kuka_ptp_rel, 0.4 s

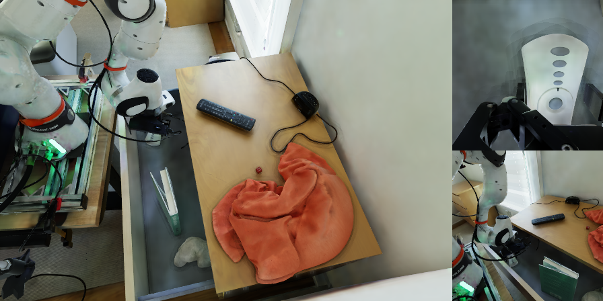R joints 25 57 0 -149 -8 200 -46, 229 133 -209, -14 -2 -99, -97 22 13, 68. Camera 479 -539 843, 4 47 -88, 100 -6 1

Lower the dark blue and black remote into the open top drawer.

PTP_REL {A1 -0.01, A2 -0.10, A3 0.00, A4 -0.02, A5 -0.03, A6 -0.06, A7 0.03}
GRIP(67.6)
